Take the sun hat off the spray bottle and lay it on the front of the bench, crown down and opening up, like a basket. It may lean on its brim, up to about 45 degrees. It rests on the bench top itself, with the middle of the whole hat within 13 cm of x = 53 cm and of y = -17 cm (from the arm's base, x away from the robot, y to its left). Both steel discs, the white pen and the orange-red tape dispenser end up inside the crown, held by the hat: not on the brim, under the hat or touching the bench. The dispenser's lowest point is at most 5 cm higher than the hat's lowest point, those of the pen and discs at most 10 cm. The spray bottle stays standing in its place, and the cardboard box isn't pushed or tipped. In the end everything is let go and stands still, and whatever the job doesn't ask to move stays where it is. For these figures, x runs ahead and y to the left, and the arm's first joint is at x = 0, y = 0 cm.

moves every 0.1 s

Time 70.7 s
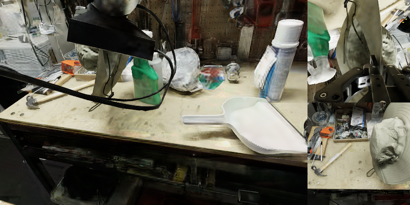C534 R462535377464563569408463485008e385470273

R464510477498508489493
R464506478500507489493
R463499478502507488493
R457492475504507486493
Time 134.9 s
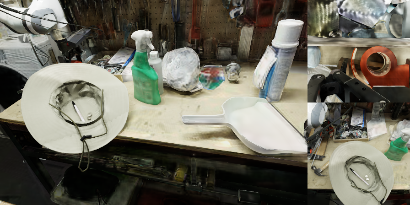C534 R394600483503599514475514404088e357493368

R500506502
R500504502
R500503502
R500499501500500500460
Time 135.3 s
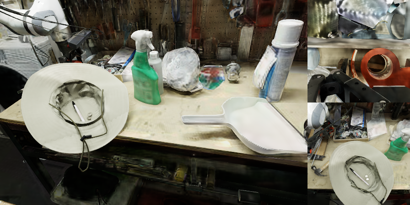C534 R394601484503599514475514404087e357494369

R500496500500500500460
R500496500500500500460
R499497499500500500460
R499497499500500500460
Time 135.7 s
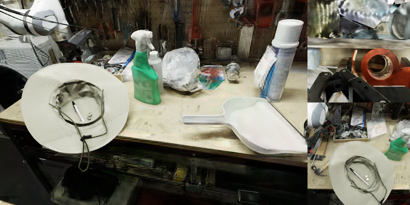C534 R394601484503599514475515404076e357494369

R499497499500500500460
R499497499
R499497499
R499497499
R499497499
R499498499
R499498498
R499498498
R499498498
R499498498
R499498498
R499499498
R499500497
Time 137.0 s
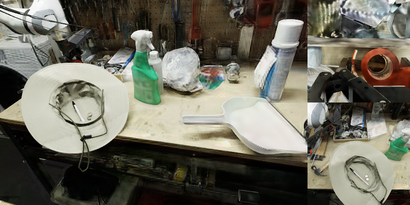C534 R394600484503599515475515404076e357494369

R499500497
R500501497
R500501497
R500500497
R500500498
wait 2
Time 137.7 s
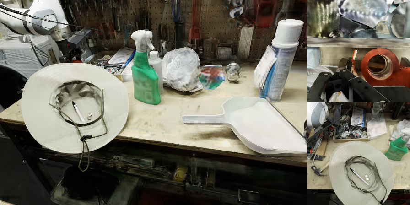C534 R394601484503599514475515404076e357494368

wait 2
R501477500502501494490
R501453500504503488490
R503434498505505483490
R502424495506507482490
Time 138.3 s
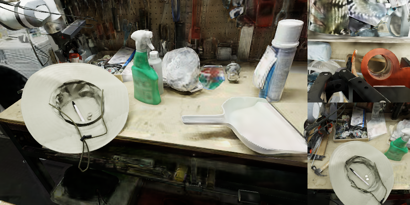C534 R394588484514598517476520405076e353489364

R506430484505509484490
R511439473504510486490
R517457462501510490490
R520469456499510494490
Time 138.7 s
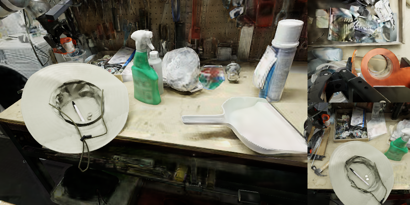C534 R396570478528594518472526408076e349479355

R519478455498510496490
R519482454497510498490
R517483453497510498490
R517483452497510499490
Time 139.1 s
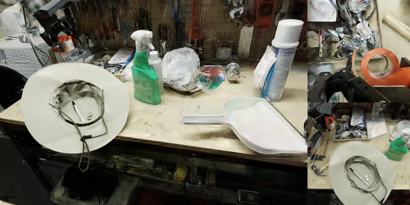C534 R402566465532594513464524410076e351472346

R512486464498507499490
R512485464499507499490
R513484462498508499490
R515483458498509499490
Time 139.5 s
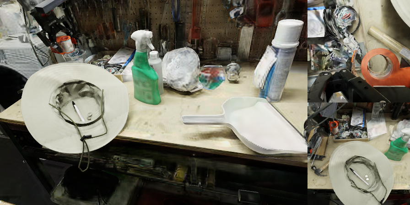C534 R406563454532594508459521411076e354468339

R512484467499507499490
R513483466499508499490
R514482463498508499490
R516481459498509498490
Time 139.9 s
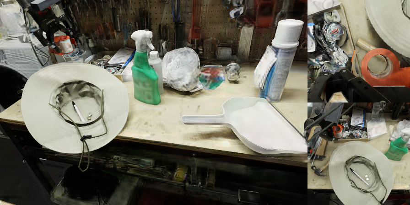C534 R410560443533594503453519414076e357464331

R513483469499507498490
R513483467499508499490
R514482465499508499490
R517481460498509498490
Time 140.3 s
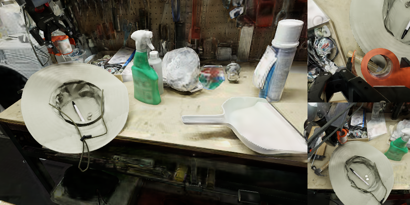C534 R414557432533594497448516416076e361462323

R515483470499507498490
R515482468500508499490
R517482466500509499490
R520480460499510498490
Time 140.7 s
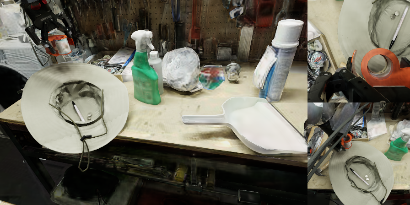C534 R417554422533594493443514419076e366460314

R518483469500508498490
R518484468500508498490
R519485465499509498490
R520486464499509498490
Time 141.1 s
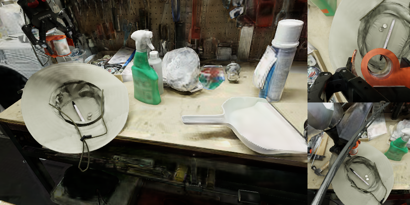C534 R421551411532594488437511423076e369460306

R520495464499510499490
R519505464499511500490
R515520473500510501490
R512531483500510501490
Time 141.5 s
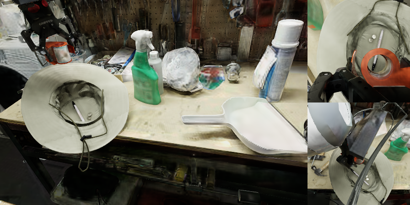C534 R424555400528594483431507428076e371460301

R510534492501508501490
R509538501502508501490
R509542506503508502490
R509545509503508503490
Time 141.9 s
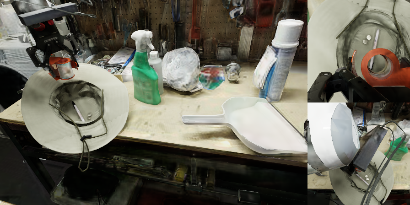C534 R424567397523596482428505431076e371460303

R511534510502507501490
R512534510501507501490
R512536511501506501490
R512539511502506502490
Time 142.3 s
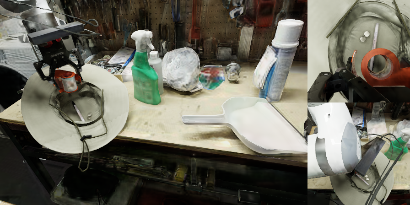C534 R423579397519596481424502435076e369460311

R514533510501504501490
R515529510501504500490
R516525510501504500490
R516522510502503500490
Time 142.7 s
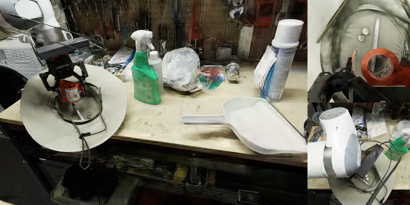C534 R422589397515597481422500438076e366461319

R516519510502503499490
R516516509502502499490
R517514507
R517513506501502499490
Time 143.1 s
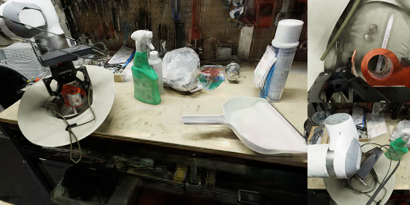C534 R423594397513597481421499439076e364462324

R516511507
R515509509
R514508510
R514506511
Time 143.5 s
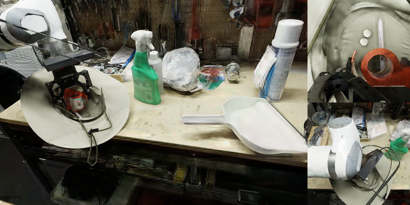C534 R423597396512597480420498440076e363463327

R514503511
R514501510
R513499510
R513498511
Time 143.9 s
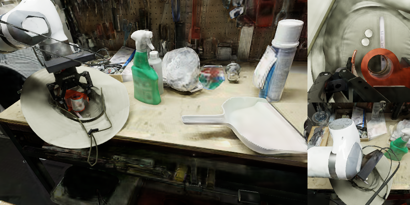C534 R424598397513597481420499440076e363464329

R512498509
R509498508
R506499505
R502500503
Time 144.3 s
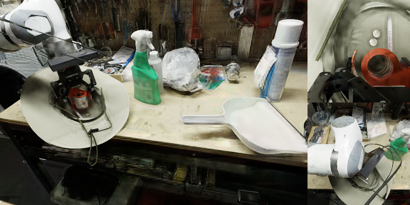C534 R427597399514597482420500440076e363464331

hold
hold
hold
hold
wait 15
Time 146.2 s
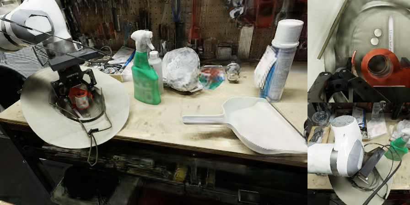C534 R427597399514597482420501440076e363465331

R499500498
hold
hold
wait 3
R500500500500501500514
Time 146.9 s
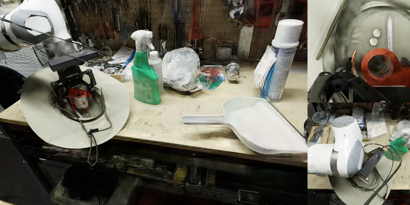C534 R426597399514597482420500440076e363464331

R500500500500501500513
R500500500500501500513
R500500500500501500507
hold
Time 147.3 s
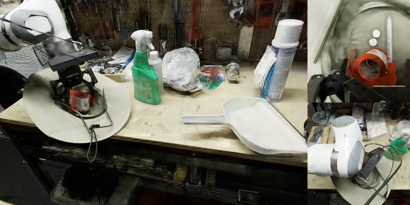C534 R427597399514597482420500440088e363464331

hold
hold
hold
hold
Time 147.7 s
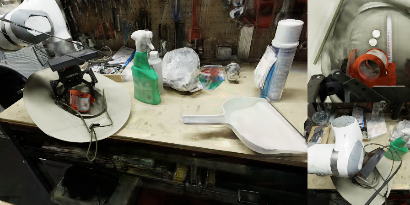C534 R427597399514597482419501441088e363464330

hold
hold
R499478501
R498455502
R495435502
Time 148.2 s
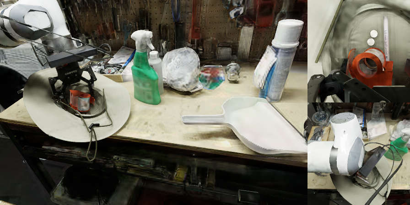C534 R426592399513597481419499442088e364463327

R492423501
R481423496
R471427492
R460434496
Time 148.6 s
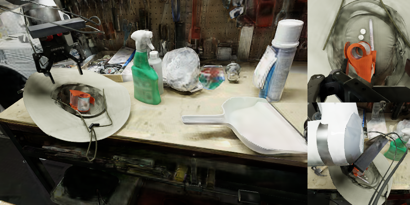C534 R420571398511597481418498442088e369460310

R453439503
R450444509500498497500
R449447513500498496500
R467464511499498496500
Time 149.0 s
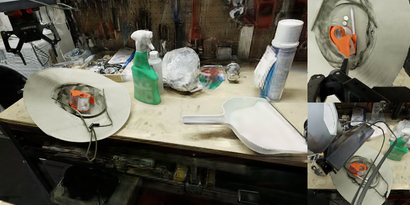C534 R404555400510598482419498441088e371460299

R484479508499499496500
R498492505499500497500
R504497503
R504498503
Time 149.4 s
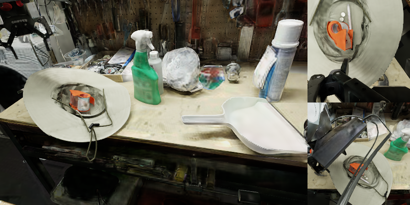C534 R401552401511598482419498441088e371460298

R504498503
R504498503
R504499503
R503500503
R502501503
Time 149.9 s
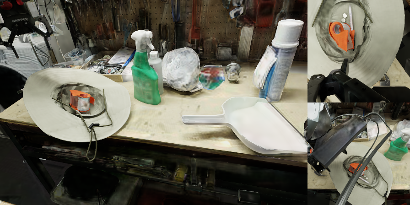C534 R402551401512598482419499441088e371460298

R501501502
hold
hold
hold
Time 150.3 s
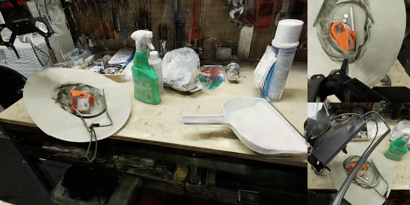C534 R402551402514597481419500441088e371460299

hold
hold
hold
hold
